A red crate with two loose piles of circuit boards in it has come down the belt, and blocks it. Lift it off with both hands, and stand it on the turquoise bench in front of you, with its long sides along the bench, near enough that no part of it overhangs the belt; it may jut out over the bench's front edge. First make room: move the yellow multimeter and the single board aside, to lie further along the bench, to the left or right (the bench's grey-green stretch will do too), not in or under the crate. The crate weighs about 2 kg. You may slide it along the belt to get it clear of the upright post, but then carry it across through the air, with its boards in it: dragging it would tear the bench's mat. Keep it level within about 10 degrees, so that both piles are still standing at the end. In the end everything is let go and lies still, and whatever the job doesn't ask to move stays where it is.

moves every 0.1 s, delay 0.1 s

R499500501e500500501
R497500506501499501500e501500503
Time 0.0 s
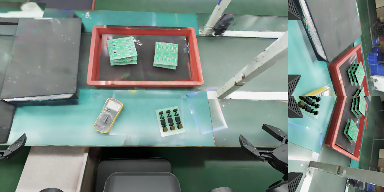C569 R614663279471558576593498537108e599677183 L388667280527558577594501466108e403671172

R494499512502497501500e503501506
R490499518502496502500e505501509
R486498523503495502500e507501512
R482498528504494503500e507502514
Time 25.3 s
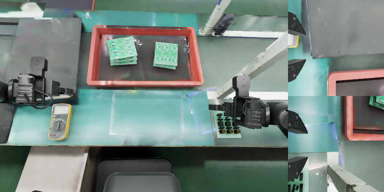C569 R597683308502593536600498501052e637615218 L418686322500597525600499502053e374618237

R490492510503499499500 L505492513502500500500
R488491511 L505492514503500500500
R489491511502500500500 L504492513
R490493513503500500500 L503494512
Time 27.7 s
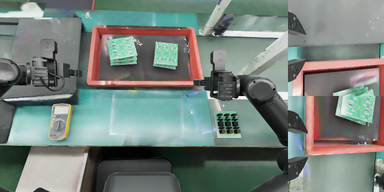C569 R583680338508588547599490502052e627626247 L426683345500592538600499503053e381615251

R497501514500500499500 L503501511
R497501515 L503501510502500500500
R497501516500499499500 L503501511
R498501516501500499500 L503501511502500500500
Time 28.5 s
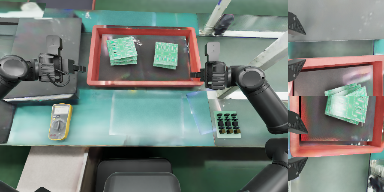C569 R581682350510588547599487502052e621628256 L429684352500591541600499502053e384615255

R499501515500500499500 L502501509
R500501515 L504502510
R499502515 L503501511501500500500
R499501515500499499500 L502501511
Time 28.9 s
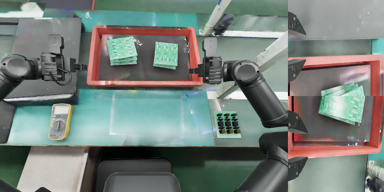C569 R581683355511587547599486502052e617628261 L430684355500590543600499503053e385615257

R499501515 L502502511502500500500
R499501516 L503502511
R500501514 L502502509
R501501513500500499500 L503501511
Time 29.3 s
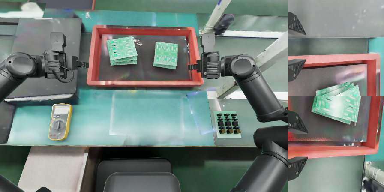C569 R581684362512587547599485502052e612627265 L432685359500590545600499502053e388615260

R502502513 L503502512501500500500
R503502514 L504503513
R504502514 L503504513
R504502514 L503503513501499501500
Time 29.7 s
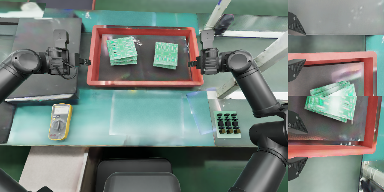C569 R582685367512587547599485502052e609627269 L433686364500589545600499502053e391615263

R503502514 L503503513
R503502514 L504503513
R503501513 L502502512
R504501512 L502503512
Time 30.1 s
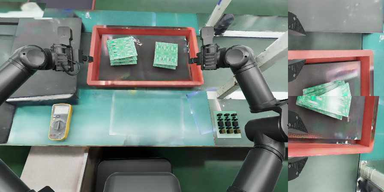C569 R583687372512587547599485502052e605626271 L435687369499589546600500503053e395615267

R505502512 L502503512
R505502511 L503503511
R504502510 L502503510
R503501509 L502503509
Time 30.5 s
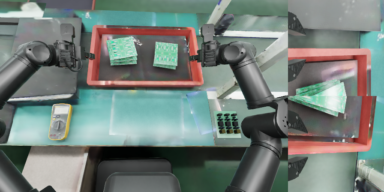C569 R585688377512587547599485502052e602624274 L437688373499589546600500503053e399615270

R503501508 L501502509
R503500507 L501502508
R503500506 L501502507
R503500506 L500502506
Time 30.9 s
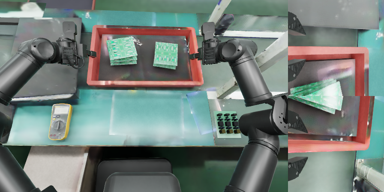C569 R586689380512587547599485502052e599623276 L438689377499589546600500503053e403615273

R502500505 L500501506
R502500505 L500501505
R501500505 L500501504
R501500504 L500501504
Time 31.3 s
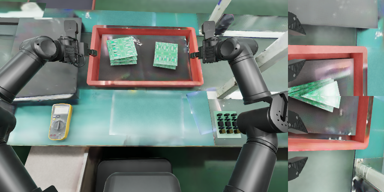C569 R587689382512587547599485503052e597622277 L438689379499589546600500503053e405615275

R501500504 L500501504
R501499504 L500501503
R500499503 L499501502
R500499503 L499501502
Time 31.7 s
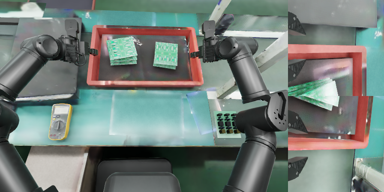C569 R588690383512587547599485503052e595622278 L439690380499589546600500503053e407615276

R501499503 L500501502
R501499503 L500501502
R500499503 L500501502
R500499503 L499501502
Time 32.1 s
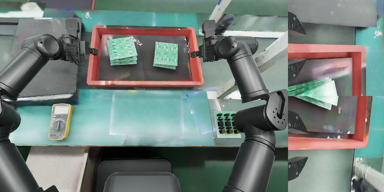C569 R588690384512587547599485503052e594621278 L439690381499589546600500503053e408615276

R500498503 L499501502
R501498503 L499501503
R501499503 L500500503
R500499503 L500500502
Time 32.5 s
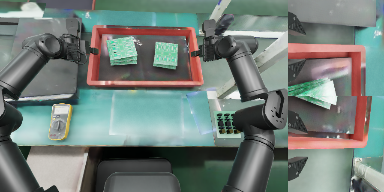C569 R589690385512587547599485503052e593621279 L440690382499589546600500503053e409615277

R500499503 L499501502
R500499504 L499501502
R501499503
R500498502
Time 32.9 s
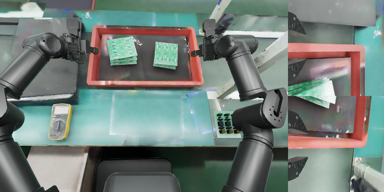C569 R589691386512587547599485503052e592621279 L440690383499589546600500503053e410615277

R500498501
R499498501
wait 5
R500506501 L500506502
R501512503 L500512504
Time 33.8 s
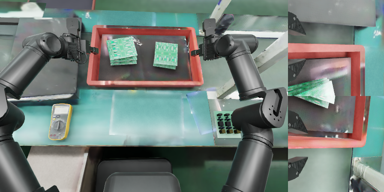C569 R589690386512587547599485502052e591620280 L439691383499589546600500503053e411616278

R502517503 L500515504
R502517503 L500514504
R502516503 L500514505
R502516503 L500515505
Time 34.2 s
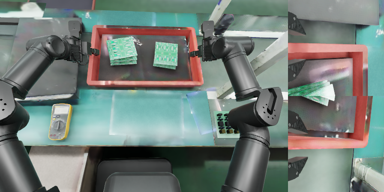C569 R589695388512587548599485502052e589622280 L439696385499589546600500503053e413618279

R502517503 L499515505
R502512501 L499509503
R501511501 L500508503
R502512503 L500510504
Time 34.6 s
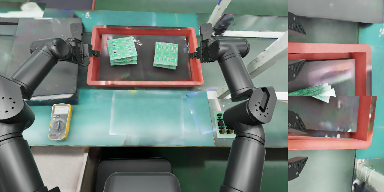C569 R590700389512587548599485502052e586624282 L439701386499589546600500503053e416620280

R501514502 L500512503
R502513502 L500511503
R502511501 L500508503
R501509501 L500507503
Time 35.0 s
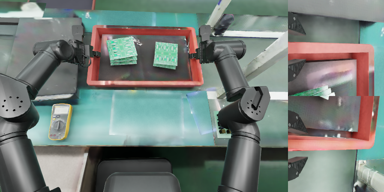C569 R590704391512587548599485502052e582625283 L439705387499589546600500503053e418622281

R501506500500500499460 L499504502501500500460
R500503500500500499460 L500501501501500500460
R499502499500500500460 L500500500500500500460
R503501499500501499471 L499500501500500500474
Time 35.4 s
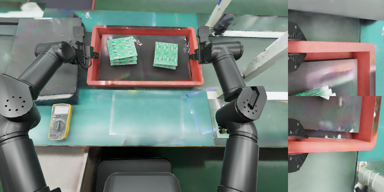C569 R590706391512587548599485503030e581626283 L440706388499589546600499502026e418623281

R503501499499500499471 L498500501500500500475
R503501499499500499471 L498500501500500500475
R503501499
R503497499 L498495501
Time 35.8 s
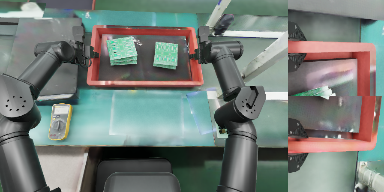C569 R590706391513587547599484503031e580625283 L440706388500589546600499502026e418623281

R503492499 L498490501
R502484498 L498482499
R502476498 L497475499
R499471493 L494469495
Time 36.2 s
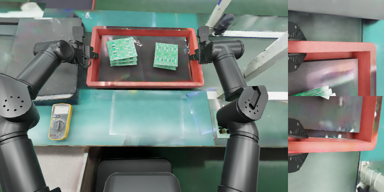C569 R590705389513588545599484503031e583625282 L440705385500590544600499502026e417622280

R496468488 L492466490503499500490
R494471481 L490467483503499500490
R493473477 L489469480
R492473475 L488469479
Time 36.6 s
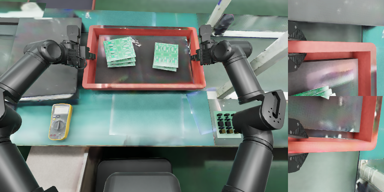C569 R587695381514588545599483503031e596624277 L437697377500590544600499502026e406618275

R492473475502501501490 L488468480
R492474476 L488469481503500500490
R492475477 L489470482
R494477480 L490472484
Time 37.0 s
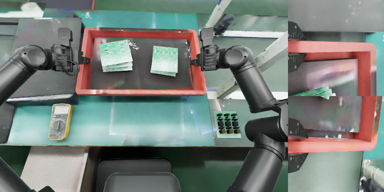C569 R583687367514588545599484502031e607626270 L433688365500590544600499501026e393615265

R495478484 L491474488
R496481488 L492477492
R497484491 L493479494
R499489497e502503497 L495484500
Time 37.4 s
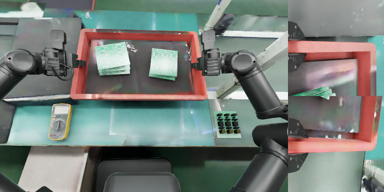C569 R581682361513588546599484502031e612626266 L431683359500590544600499501026e388614260

R501492502e499503500 L497487505
R501494504 L498489506
R501493505 L497489506
R501493505 L497489506
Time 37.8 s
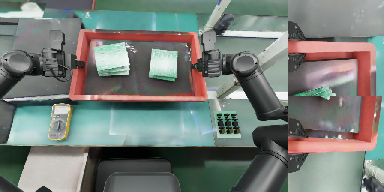C569 R581681360513588546599484502031e612627265 L431682358500590544600499501026e387613259

R501494504 L497489506
R501496502 L498492505
R501498501 L498496504
L498497503
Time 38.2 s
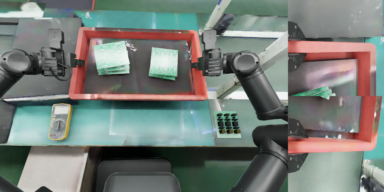C569 R581680361513587547599484502031e612627266 L431680359500589546600499501026e387613259

L498498502
L498498502
L498499502
L498499502
R501501494 L498500496
R502503488 L499502490
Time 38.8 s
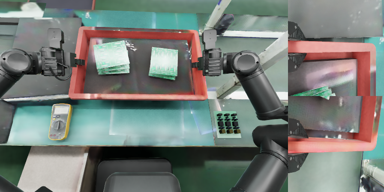C569 R581679361513587547599484502031e612627265 L431680359500589546600499501026e387613258

R502505484 L499503486
R502506484 L500504485
R502505484 L499504485
R503505483 L500505485
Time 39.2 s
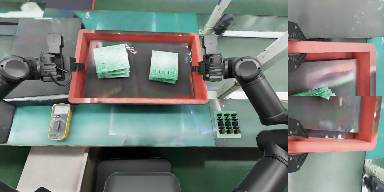C569 R581680356513587547599484502030e616628262 L431681354500589546600499502026e384614255

R503506483 L500505485
R503505486 L500505488
R502505487 L499505488
R503505485 L500505486
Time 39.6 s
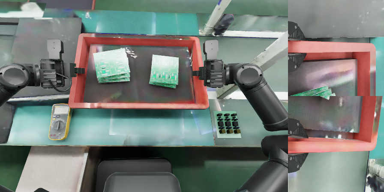C569 R582681350513587547599485502030e619629257 L432682349500589547600499501026e381615251

R502506483 L500505484
R503506483 L500505485
R503505483 L500505485
R503505483 L500506484
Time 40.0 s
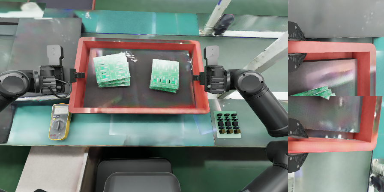C569 R582683344513587547599485502030e623629253 L432683342500588547600499501026e378617247

R503506483 L500506484
R502506485e508494488 L500505486
R503505485e508493488 L500505486
R503504484 L500505485
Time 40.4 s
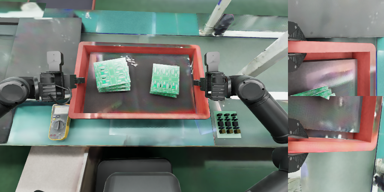C569 R583684339513587547599485502030e626628248 L433684337500588547600499502026e376618242

R503505483 L500506484
R503506483 L500506484
R503507483 L500506484
R502507483 L500506485
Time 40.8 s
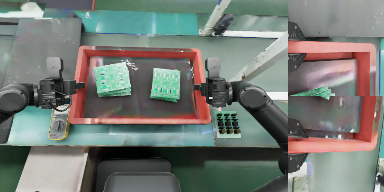C569 R583685333513587548599485502030e629626243 L433685331500588547600499502026e374620238

R503506483 L500506485
R503506484 L500505486
R502506484 L500505485
R502506484 L500505485
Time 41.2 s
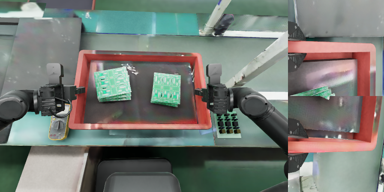C569 R584686327513587548599485502030e631625239 L434687326500588547600499502026e373621234

R503506483 L500506484
R503507483 L501506484
R502507483 L500506484
R502507483 L500506484
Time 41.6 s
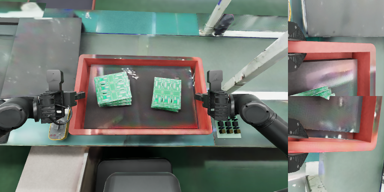C569 R584687322513587548599485502030e633624234 L434688321500588547600499502026e372622230

R503506483 L500506484
R503506484 L501505486
R502506484 L500505486
R502506483 L500505485
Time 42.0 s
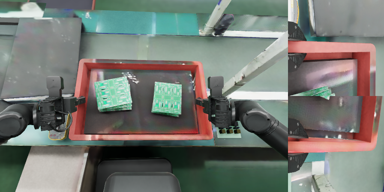C569 R585689317513587548599485502030e634622230 L434689315500588547600499502025e371623226

R502507482 L500506483
R503507483 L501506484
R503506483 L501506484
R502506483 L501506484
